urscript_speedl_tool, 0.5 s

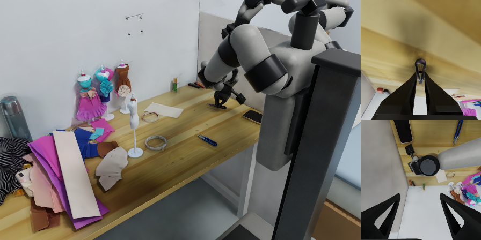R 224 422 1235, -19 95 23, -78 0 -63, 90. L 187 747 1299, -26 96 14, -45 1 -89, 17. Camera 772, 0 54 84, 100 0 0

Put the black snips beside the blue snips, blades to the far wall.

speedl(in_tool([0.000, 0.000, 0.000, 0.00, 0.00, 0.00]), a=5) # right
rq_move(2) # right
speedl(in_tool([-0.001, 0.019, -0.067, 0.00, 0.00, 0.00]), a=5) # left
rq_move(255) # left
